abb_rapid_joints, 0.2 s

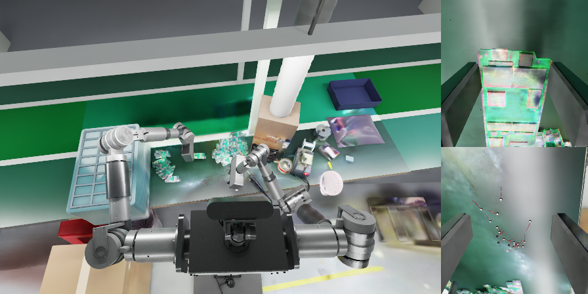R joints 135 -102 -116 -89 25 117 139, 374 -10 107, 11 29 -95, -99 11 -9, 46. L joints -16 82 51 -80 -128 42 -138, 545 199 58, 2 -13 -99, 100 1 2, 38. Camera -100 49 1295, 49 -1 -87, -2 -100 0
T_ROB_R: MoveAbsJ [134.5,-102.0,-116.5,-89.2,24.6,117.2,138.9], vmax, fine, tool0;
T_ROB_R: g_MoveTo 45.8;
T_ROB_L: MoveAbsJ [-16.5,82.3,51.3,-80.2,-128.2,41.8,-138.4], vmax, fine, tool0;
T_ROB_L: g_MoveTo 38.1;

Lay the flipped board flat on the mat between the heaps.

T_ROB_R: MoveAbsJ [136.7,-102.2,-121.7,-85.5,23.6,122.4,141.2], vmax, fine, tool0;
T_ROB_R: g_MoveTo 44.5;
T_ROB_L: MoveAbsJ [-14.7,84.1,53.5,-78.7,-127.9,39.7,-141.1], vmax, fine, tool0;
T_ROB_L: g_MoveTo 27.2;
